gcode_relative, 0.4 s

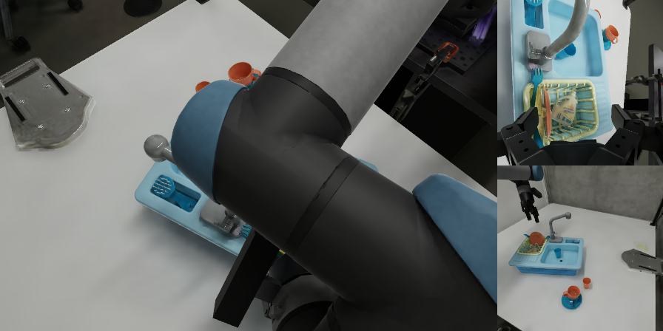R 676 142 234, -43 -50 -75, -77 -22 59, 85. Camera 795 203 685, -29 -34 -89, -74 67 -2

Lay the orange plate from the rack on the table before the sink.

G91 G1 X6.8 Y29.3 Z-46.0 A-4.5 B-0.6 C0.5 S85.0
